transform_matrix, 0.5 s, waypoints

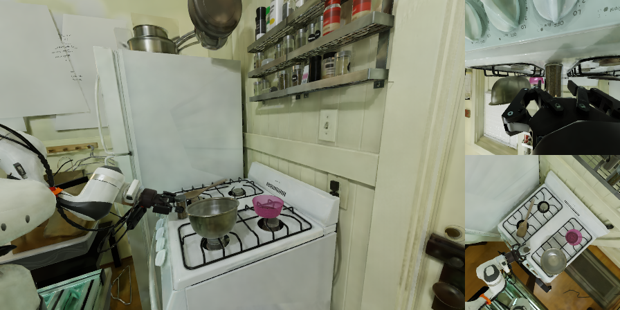R 379 301 50, 90 -29 -33, 31 95 0, 67. Camera 308 -416 402, 38 90 -21, 92 -40 -4
matrix: -0.315 0.306 0.899 0.379 0.104 0.952 -0.287 0.301 -0.943 0.003 -0.332 0.050; gripper: 0.067

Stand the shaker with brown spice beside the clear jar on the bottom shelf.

matrix: -0.320 0.313 0.894 0.379 0.107 0.950 -0.294 0.296 -0.941 0.002 -0.337 0.053; gripper: 0.066
